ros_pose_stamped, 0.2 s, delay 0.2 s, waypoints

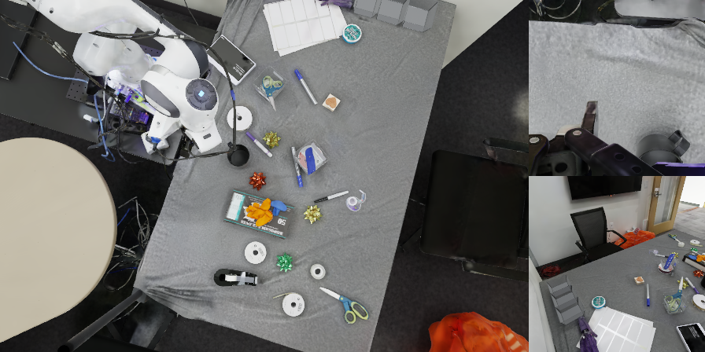R 304 -208 297, -26 -13 -96, -6 99 -12, 88. Camera 601 -371 1312, -4 12 -99, 96 30 0
pose: {position: {x: 0.3039, y: -0.2078, z: 0.2974}, orientation: {x: 0.021, y: -0.989, z: 0.065, w: 0.132}}
gripper: {position: 0.0884}

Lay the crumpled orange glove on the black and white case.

pose: {position: {x: 0.3663, y: -0.2394, z: 0.2654}, orientation: {x: 0.028, y: -0.993, z: 0.045, w: 0.106}}
